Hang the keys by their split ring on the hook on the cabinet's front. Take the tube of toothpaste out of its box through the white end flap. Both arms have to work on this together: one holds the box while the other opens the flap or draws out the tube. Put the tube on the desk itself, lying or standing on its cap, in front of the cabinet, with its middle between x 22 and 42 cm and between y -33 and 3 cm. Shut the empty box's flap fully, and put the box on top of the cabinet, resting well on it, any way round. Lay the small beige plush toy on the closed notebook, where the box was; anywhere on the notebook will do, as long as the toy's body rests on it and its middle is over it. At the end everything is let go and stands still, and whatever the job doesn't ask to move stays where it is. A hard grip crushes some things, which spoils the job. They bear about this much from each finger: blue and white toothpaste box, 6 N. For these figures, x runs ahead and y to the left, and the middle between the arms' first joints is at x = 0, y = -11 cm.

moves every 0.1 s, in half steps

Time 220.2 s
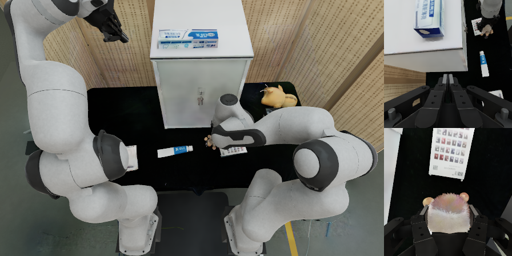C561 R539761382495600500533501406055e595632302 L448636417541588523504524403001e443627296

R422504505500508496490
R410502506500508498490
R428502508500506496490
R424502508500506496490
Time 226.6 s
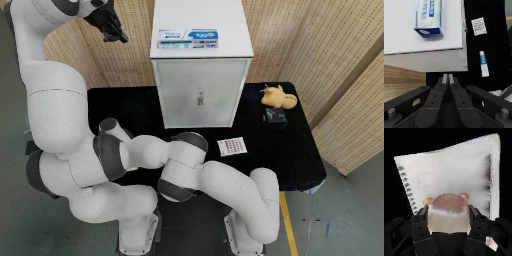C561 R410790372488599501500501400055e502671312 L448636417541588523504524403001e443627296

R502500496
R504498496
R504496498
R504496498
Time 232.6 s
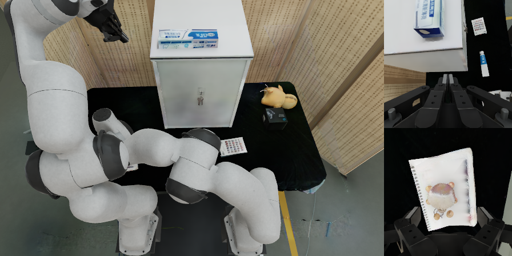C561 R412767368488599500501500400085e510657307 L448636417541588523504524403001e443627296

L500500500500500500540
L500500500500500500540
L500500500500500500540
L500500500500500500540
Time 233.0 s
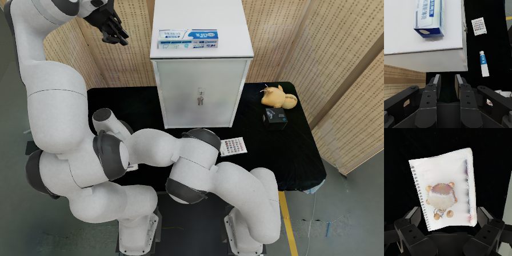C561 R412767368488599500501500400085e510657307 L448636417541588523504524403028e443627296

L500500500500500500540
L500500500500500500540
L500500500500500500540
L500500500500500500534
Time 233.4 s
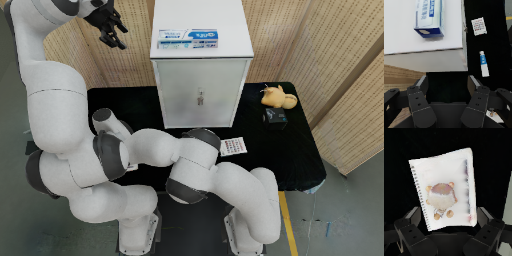C561 R412767368488599500501500400085e510657307 L448636417541588523504524403065e443627296

L500500500500500500524
L500500500500500500515
L500500500500500500506
hold
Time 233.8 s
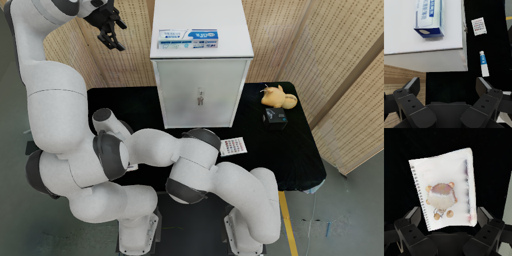C561 R412767368488599500501500400085e510657307 L448636417541588523504524403085e443627296

hold
hold
hold
hold
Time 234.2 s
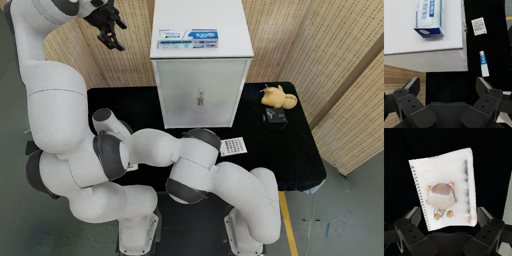C561 R412767368488599500501500400085e510657307 L448636417541588523504524403085e443627296

hold
hold
hold
hold
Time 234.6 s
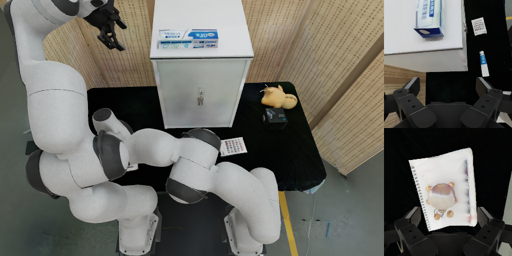C561 R412767368488599500501500400085e510657307 L448636417541588523504524403085e443627296

hold
hold
hold
hold
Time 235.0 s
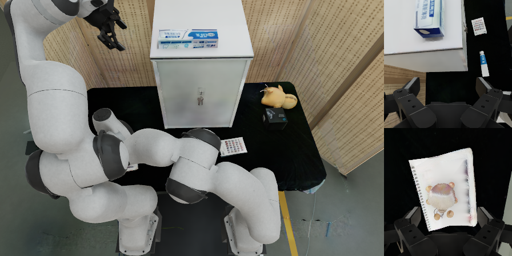C561 R412767368488599500501500400085e510657307 L448636417541588523504524403085e443627296

done
